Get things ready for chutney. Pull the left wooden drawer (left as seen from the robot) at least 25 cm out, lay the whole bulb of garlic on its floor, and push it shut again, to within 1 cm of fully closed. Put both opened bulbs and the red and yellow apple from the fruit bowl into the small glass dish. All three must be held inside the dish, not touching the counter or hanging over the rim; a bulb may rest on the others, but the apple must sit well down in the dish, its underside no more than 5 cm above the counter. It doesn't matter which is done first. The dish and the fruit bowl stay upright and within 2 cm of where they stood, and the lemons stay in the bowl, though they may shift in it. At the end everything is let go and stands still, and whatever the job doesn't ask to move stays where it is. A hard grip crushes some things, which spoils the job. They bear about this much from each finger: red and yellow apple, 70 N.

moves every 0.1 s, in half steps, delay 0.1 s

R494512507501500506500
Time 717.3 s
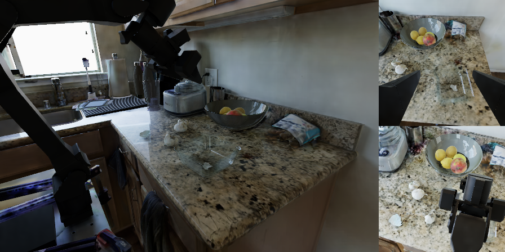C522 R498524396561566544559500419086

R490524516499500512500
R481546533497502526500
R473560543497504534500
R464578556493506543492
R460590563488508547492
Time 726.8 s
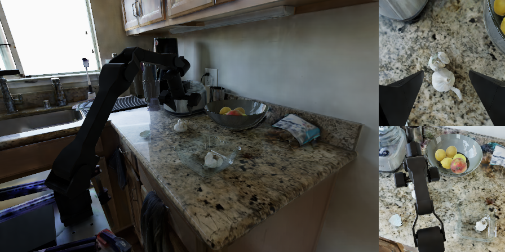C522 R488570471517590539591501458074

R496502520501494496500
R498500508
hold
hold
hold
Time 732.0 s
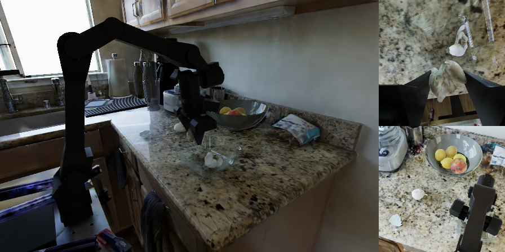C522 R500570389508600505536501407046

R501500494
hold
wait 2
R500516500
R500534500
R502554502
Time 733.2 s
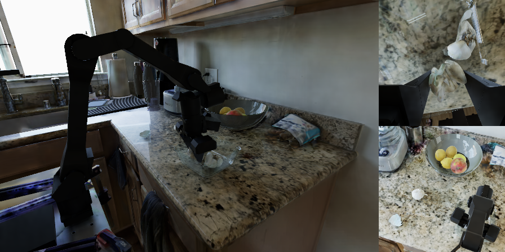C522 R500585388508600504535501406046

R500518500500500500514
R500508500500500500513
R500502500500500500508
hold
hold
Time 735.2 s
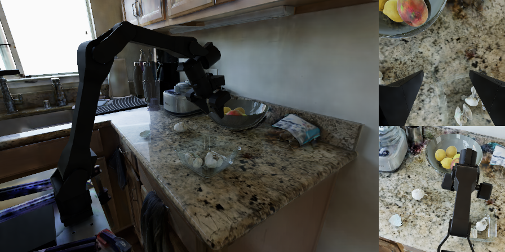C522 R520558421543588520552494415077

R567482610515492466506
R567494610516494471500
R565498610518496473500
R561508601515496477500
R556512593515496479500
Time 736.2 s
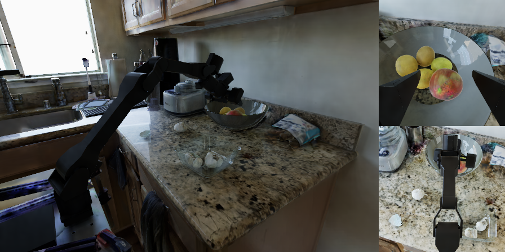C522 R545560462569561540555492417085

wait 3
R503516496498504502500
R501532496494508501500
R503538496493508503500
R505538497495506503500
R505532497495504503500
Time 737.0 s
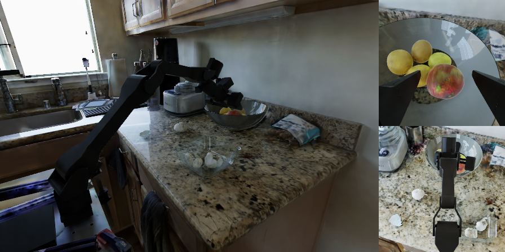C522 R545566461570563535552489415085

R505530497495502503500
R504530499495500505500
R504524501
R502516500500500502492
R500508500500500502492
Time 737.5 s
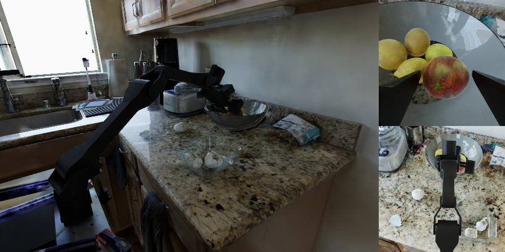C522 R546572460568566532551488415083

R500504498498500502485
R502502498500500500485
R500504498500500500485
R500506498498502500485
R500504498498502500485
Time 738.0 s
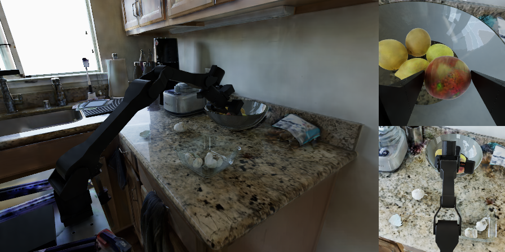C522 R546573461568566532552488415071

R500502500500500500492
R502502498500500500492
R502502498500500500492
R498480500502500498490
R494464501505500497490
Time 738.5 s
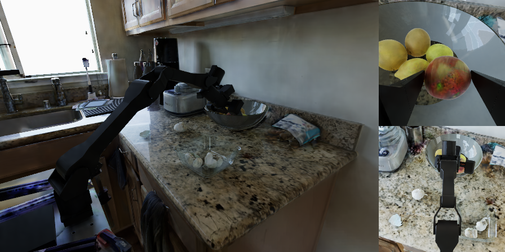C522 R546573461568566532552488415071

R491442496505500495490
R487426493508498493490
R479398483509500494490
R475384472509500494490
R459406440505504503490
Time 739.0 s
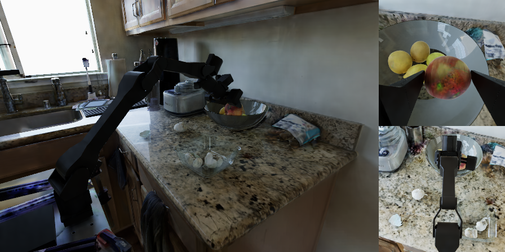C522 R543555456570563534551490414071

R447436413501510513490
R438474395498514520490
R435496392497516526490
R435504390497518526490
R435510390497520526490
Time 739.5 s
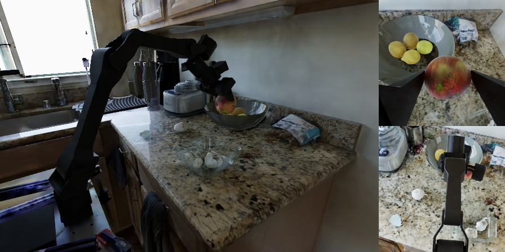C522 R530548434563574524542494409071

R438524395499520522490
R442540398499520522490
R449552412500518518490
R454556425501518513490
R468544446502514509490
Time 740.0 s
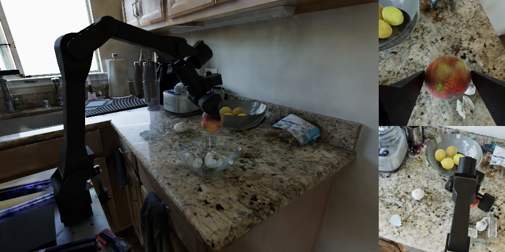C522 R515559405550586511523498403071

R479530465503510505490
R491510486
R496500497
R499492504
R501492504
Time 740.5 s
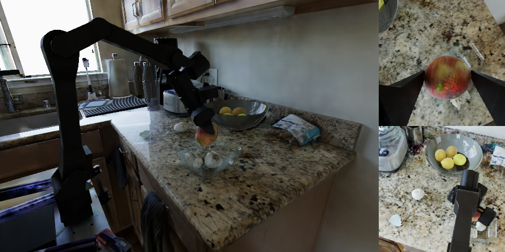C522 R512564400548587509519499402071

R502492502
R501494504
R500496502
hold
hold
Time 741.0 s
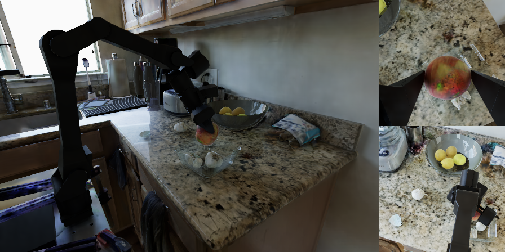C522 R512563401549587509519500402071

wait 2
R502522502
R502544502
R502558500
R502558500
R502548500
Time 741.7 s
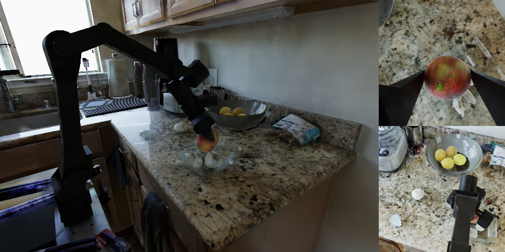C522 R512571401549587510519500402071

R500540500
R500522500500500500514
R500510498498500500513
R498506498498500502509
R498506498
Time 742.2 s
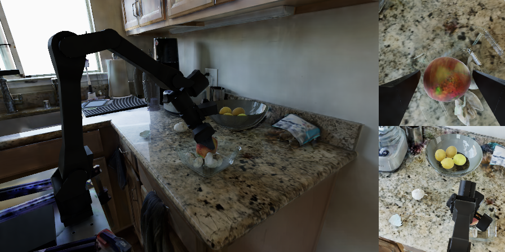C522 R512577401550586510519500402083

R500504498
R500504498
hold
hold
R498478500
R498458500
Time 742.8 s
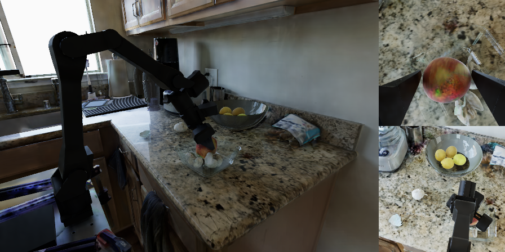C522 R512577401549587509519500402083

R489428504498492500500
R480414508494486499500
R450438526484462497492
R422470541475440495492
R411498547471428494493
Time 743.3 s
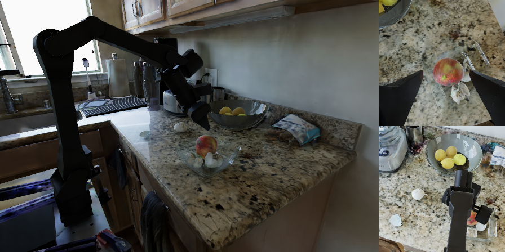C522 R503562406548587513542490410073

R411506547471428492500
R415510546473430490492
R412510547473428490500
R415510546474428488489
R415508544474430486494
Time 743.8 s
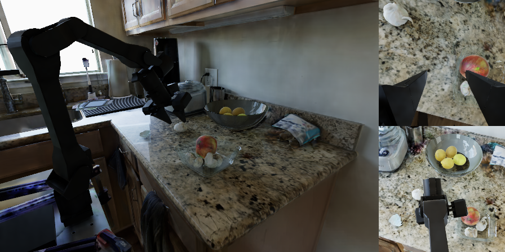C522 R481563417543587523585470456061

R415508544475430484491
R417508544477430485500
R415510544477428485490
R415510546477428483500
R415510546479428481490
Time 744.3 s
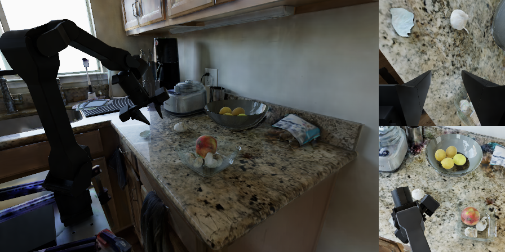C522 R462565427538588530589457514046

R413508545479428481500
R415508546480430479492
R413508545480430479500
R412508547482430478492
R410508549482430478493
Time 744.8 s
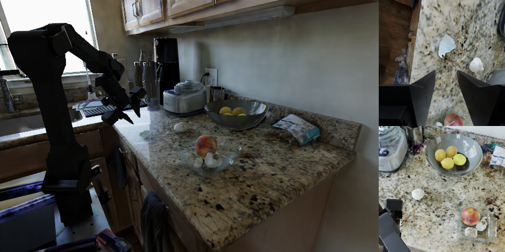C522 R438568439530588537549452573030

R408508548483430476491
R406508548483428474495
R404508547483428474489
R404508549485430474500
R405512554485432472492
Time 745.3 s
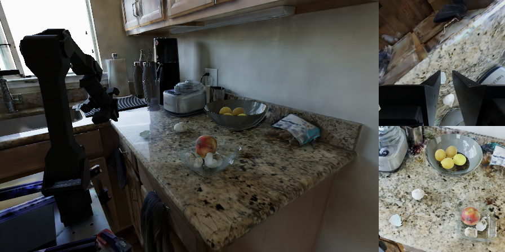C522 R415570452523588541486461591010

R402520557488432471500
R413548564490438469491
R424572570494446472492
R458600565500468480500
R486614558507486487500
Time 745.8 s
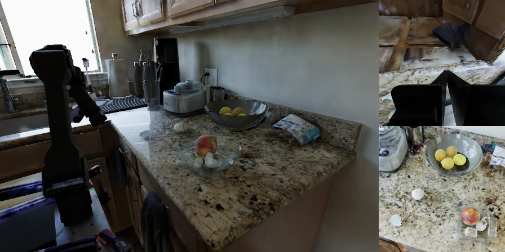C522 R395584467521586546436476573000

R508614549509500494500
R516608540509504496500
R514578530506506499500
R510556520504504499500
R506524509
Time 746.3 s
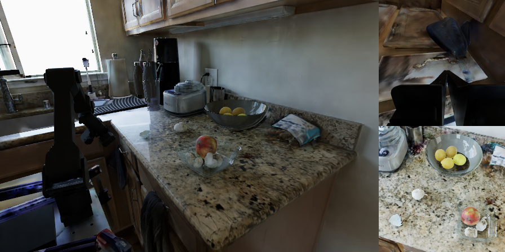C522 R398607475524583550437474573000

R502508502
hold
hold
R511512506
R522524513502502498500
R531536519503502496500
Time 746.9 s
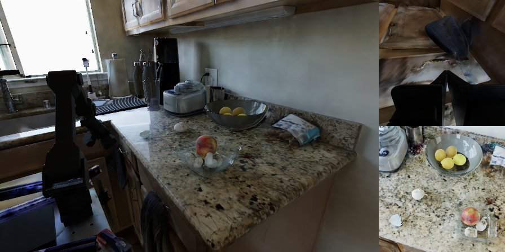C522 R399610477525582551438473573000

R535542520503502496500
R531540519503502496500
R527536518
R516530512499500496500
R509526506495498495500
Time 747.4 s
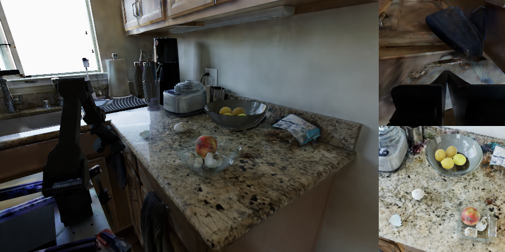C522 R407620481528581552438473574000

R509524506495498497500
R507524506495498497500
R504514503
R502508500
R498504498
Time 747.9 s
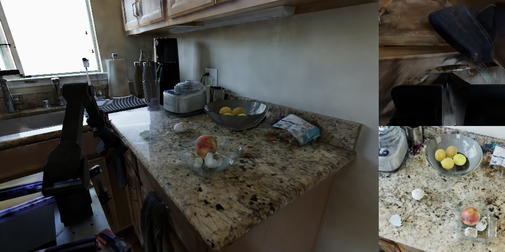C522 R409624483530581550437477574000

R498504498
R498504498
R498504498
R498504498
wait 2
R488504491496498501500
R477504483491498502500
R459506473488504508500
R447506470487508516500
R436506462484512517500
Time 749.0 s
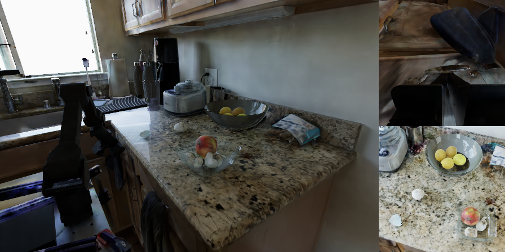C522 R404624479529584546438480576000

R428508454484512517500
R417506450489508512500
R411504445492502507500
R412506443493500505500
R409504444495498505500
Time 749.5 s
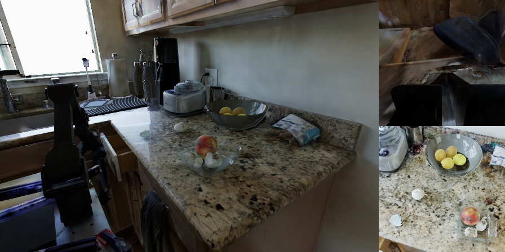C522 R386625467524591535446483582000

R409502444
R410504442496498501500
R411502445
R413500447496498501500
R428502454
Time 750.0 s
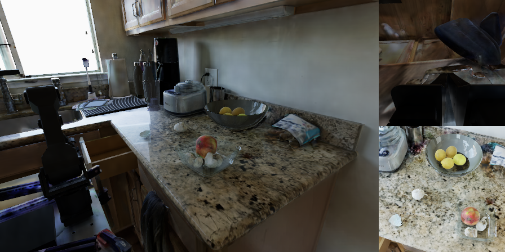C522 R364625454523592533445485582000

R440502463
R453500472
R458500475
R475500484
R491500494
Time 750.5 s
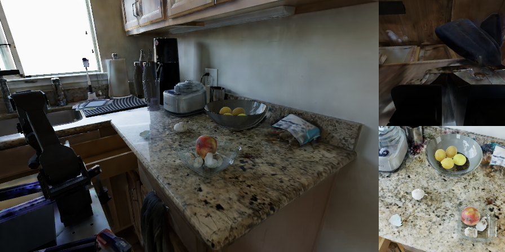C522 R352625446523592532445485582000

hold
hold
R498498502
R497496504
R498498502
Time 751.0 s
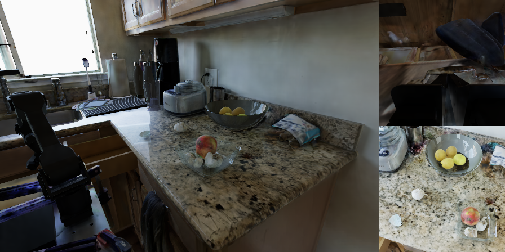C522 R351626445523592531445486582000

R500498502
hold
R495480497
R489462494
R485446493500500502500
R488442491
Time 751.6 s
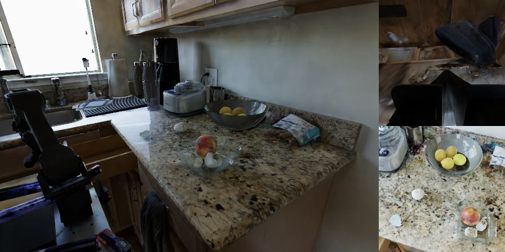C522 R349622444522592531444486582000

R489418492498500510500
R491398492497500514500
R516386499496508520508
R543382509495516523508
R583406525495532523518
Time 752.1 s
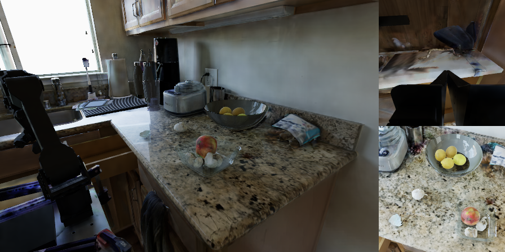C522 R351596443512595528451481585006

R606430539497544522513
R620446540497550522518
R624450540497552522511
R628452535500552520519
R630458531500552520511
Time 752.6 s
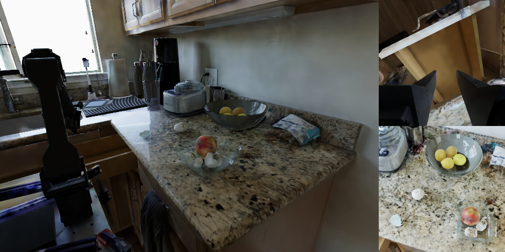C522 R376581452504597523489477597034

R634468524500554518512
R634472522502556519505
R638482515501556516510
R639486511501556515507
R637490508503556515510
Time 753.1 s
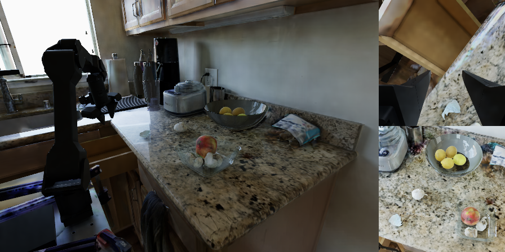C522 R409574458501597523538479590053

R638492506503556513506
R640494507503556513510
R640492507505554513506
R640492505505554513510
R638492506505554513506
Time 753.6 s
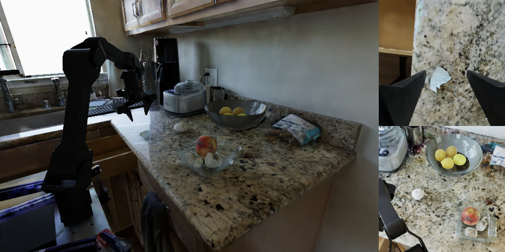C522 R443572460502597525578483560068

R640490507505552513510
R638490506505550513507
R622492505506544511509
R607494504506538509505
R571496503505524507505
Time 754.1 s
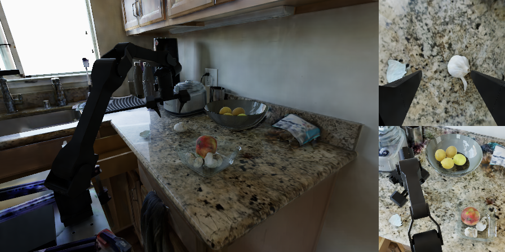C522 R476571462503596529597490521082

R549496502503516505500
R522498501500508502500
R506500499
hold
hold
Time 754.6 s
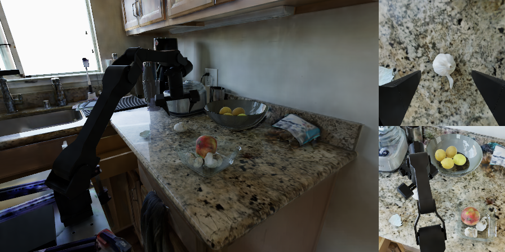C522 R484570462503596529599493511084

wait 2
R504516503500500502500
R503532507497500504500
R502552509493500503500
R502560511491498504500
R504556511
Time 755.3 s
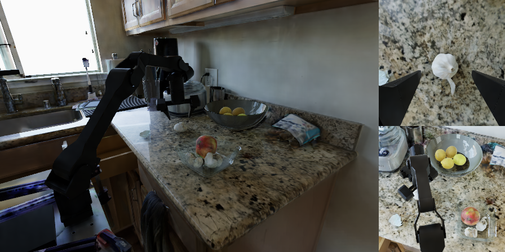C522 R485577464502596527599495512084

R502548509
R501542506
R501538506
R500522502500500500495
R500508500500500500495
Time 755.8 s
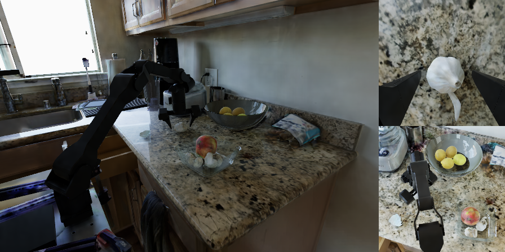C522 R485588465501597525599496512083

R500502500500500500490
R502498502500500500490
R500498500500500500490
R500500500500500500490
R500502500500500500490
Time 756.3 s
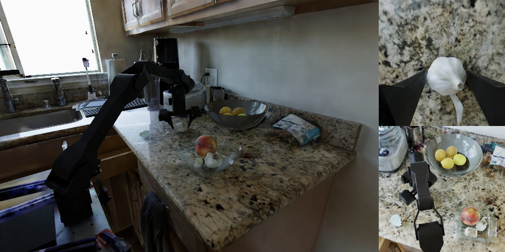C522 R485589465501597525599496512059

R500498500500500500490
R500500500500500500490
R500500500500500500495
R500502498500500500490
R500498500500500500495
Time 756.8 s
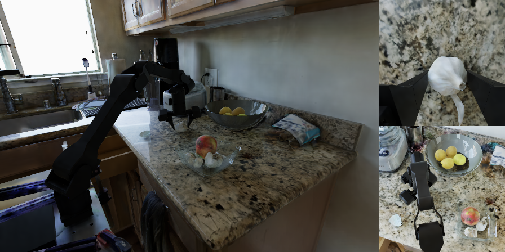C522 R485589465501597525599496512056

R498500500500500500495
R500500500500500500495
R500502500500500500505
hold
hold
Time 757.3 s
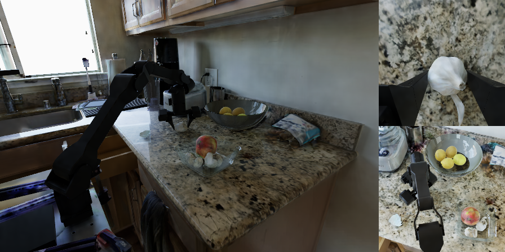C522 R485589465501597525599496512056

hold
R499478496502500498500
R497456493
R475428491505492495500
R453408488508484491500
R409438493502466490500
R377476501498452489500
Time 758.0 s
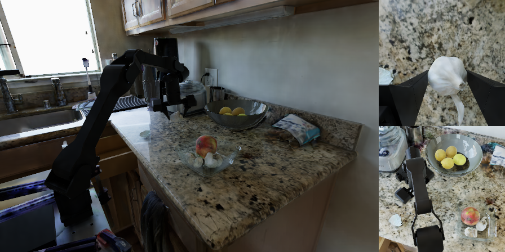C522 R478574464502596529598492519056

R360500505494444489500
R360502505497442487500
R362500506497442487500
R362500506497442487500
R362500506499440487500
